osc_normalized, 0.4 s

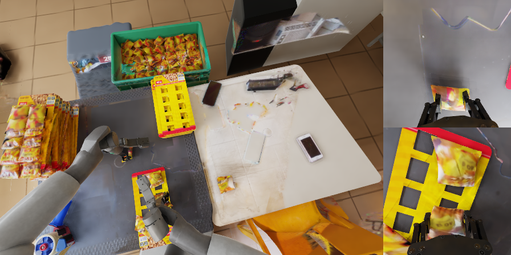R 351 92 39, 21 19 -96, 66 -75 0, 58. L 533 285 25, 0 0 -100, -92 -40 0, 35. Camera 431 -52 907, 30 5 -95, 14 -99 -1

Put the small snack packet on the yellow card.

[0.001, 0.007, -0.088, 0.003, -0.006, -0.001, -0.97, -0.002, -0.001, 0.106, -0.003, -0.003, 0.001, 0.15]
